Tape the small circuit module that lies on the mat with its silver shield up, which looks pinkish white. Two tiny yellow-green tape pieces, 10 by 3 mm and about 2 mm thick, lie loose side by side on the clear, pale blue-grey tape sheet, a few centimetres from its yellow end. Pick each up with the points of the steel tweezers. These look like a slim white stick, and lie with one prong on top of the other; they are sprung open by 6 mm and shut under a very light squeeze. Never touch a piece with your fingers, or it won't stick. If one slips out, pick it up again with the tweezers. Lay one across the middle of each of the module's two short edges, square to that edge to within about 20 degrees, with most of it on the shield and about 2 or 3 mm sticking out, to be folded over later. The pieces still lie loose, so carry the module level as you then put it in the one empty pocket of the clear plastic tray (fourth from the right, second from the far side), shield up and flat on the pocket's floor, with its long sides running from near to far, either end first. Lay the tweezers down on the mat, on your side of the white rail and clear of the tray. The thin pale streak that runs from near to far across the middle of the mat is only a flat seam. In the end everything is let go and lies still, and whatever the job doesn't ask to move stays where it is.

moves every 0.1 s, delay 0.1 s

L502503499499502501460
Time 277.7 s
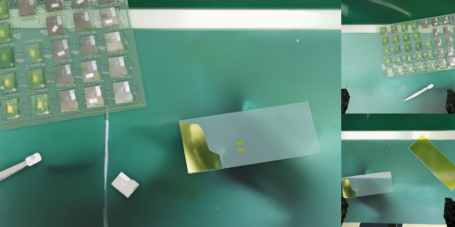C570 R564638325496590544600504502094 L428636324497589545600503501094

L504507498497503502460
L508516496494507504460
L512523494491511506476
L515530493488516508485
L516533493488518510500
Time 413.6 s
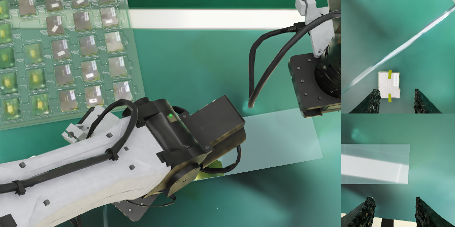C570 R551685321501600498598500519041 L491705302481597514560500580035

L492515497498502502500
L492512497498502502500
L492510496498501502500
L492507497498501502500
L491507496498501502500
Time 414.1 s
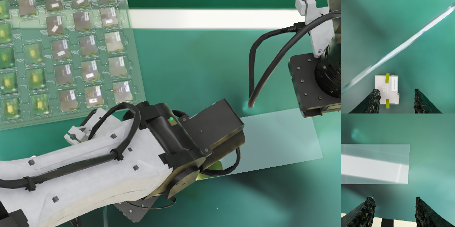C570 R551685321501600498598500519041 L491708303482597515561499580035

L490507496497501503500
L490507496497501503500
L492505496498501502500
L493504497
L493504497
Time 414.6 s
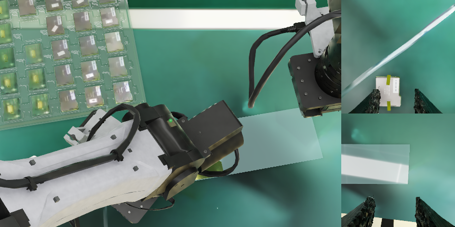C570 R551685321501600498598500519041 L491708302482597515562500579035

L493504497
L493504497
L493504497
L493504497
L493504497
L493504497
L493504497
L493504497
L492503496498500502500
L490503496498500503500
L491503496
L491503497499500502500
L490503497
L490503497499501502500
L490503497
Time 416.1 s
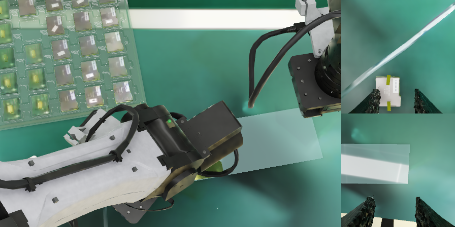C570 R551685321501600498598500519041 L491708302482597515563499578035

L490503497498500502500
L490503497498500503500
L490503497498499503500
L490503497498499503500
L490503497498499503500
L490503497498499503500
L490503497498499502500
L490503497498499502500
L490503497498499503500
L491503497498499502500
L491503497498499502500
L491503497498499503500
L491503497498499502495
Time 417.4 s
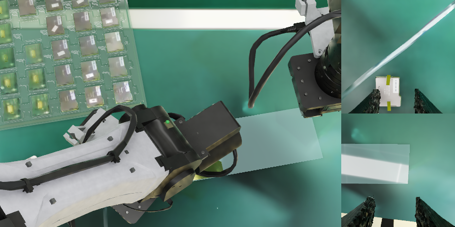C570 R551685321501600498598500519041 L491708302482597515564500577035

L491503497498499502495
L491503497499499502494
L492502498499499502494
L492502498499499502494
L493503499499499502494
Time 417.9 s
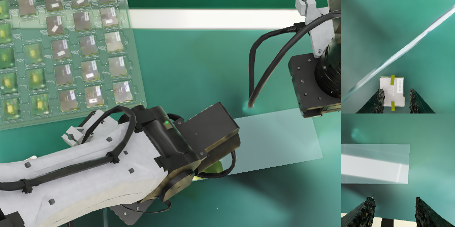C570 R551685321501600498598500519041 L490708302481597514564501577025

L494502500500499501494
L495502500500498501494
L495502501500498501494
L496502501500498501494
L496502500500498501494
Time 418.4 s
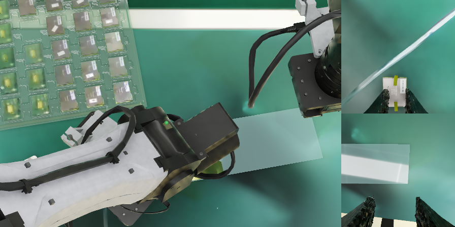C570 R551685321501600498598500519041 L490708301481597514564502577016

L496503500500498501494
L496503500500498501495
L496502500500499500495
L497502500500499500495
L497503500499499500495
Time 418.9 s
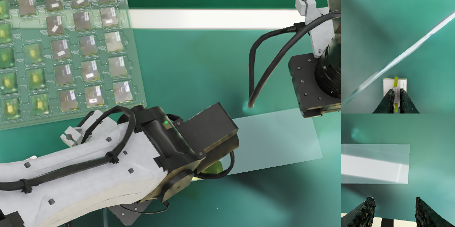C570 R551685321501600498598500519041 L489708301480597514564502577005

L497503500500499500495
L498503500
L498502500
L499502500
L499502500
L498502500500499500507
L498502500
L499502500
L499502500
L499502500
L499502500
L499502500
L498502500
L498502500
L499502500
L499502500
L499502500
L499502500
L500502499
L501502499
L502501499
L502500499
L502499499
L503497499
L503496499
L503494499
L502492499
L502490498
L502489498
L502489498
L502489498500499500540
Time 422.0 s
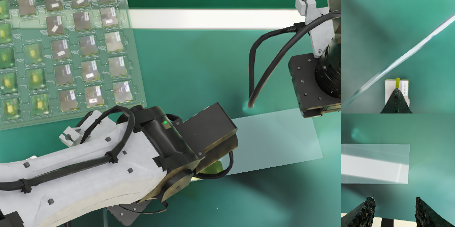C570 R551685321501600498598500519041 L489708301480597514564502577000

L502489498500499500540
L502489498500499500527
L503490500500499499505
L504491501
L503494500
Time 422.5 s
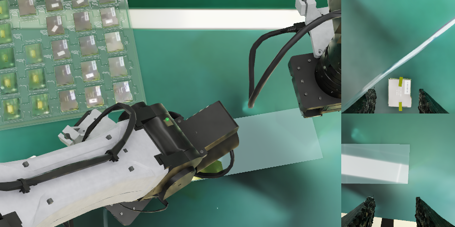C570 R551685321501600498598500519041 L488706301478597513563504578043

L502496500
L503497500
L503497500
L503498500
L502499500
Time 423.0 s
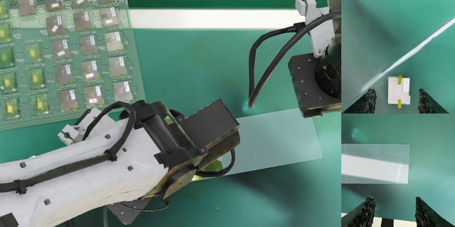C570 R551685321501600498598500519041 L488706301479597513562503578043

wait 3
L501502501
L501504503
L500506503
L500508503
L501509503
L501511502
L500512502
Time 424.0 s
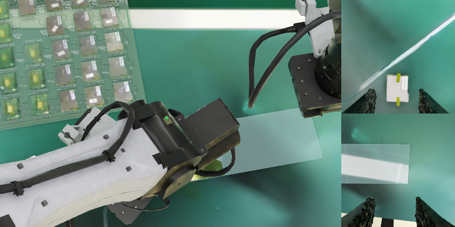C570 R551685321501600498598500519041 L489705301480597513562502578043

L499514501
L498514501
L497515500
L495516499
L495516499
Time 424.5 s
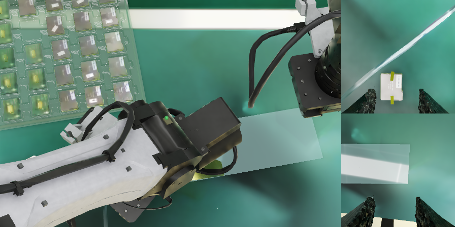C570 R551685321501600498598500519041 L490706302482597515562500578043

L494516498
L495516499
L494516498
L494515498
L494515498498501502500
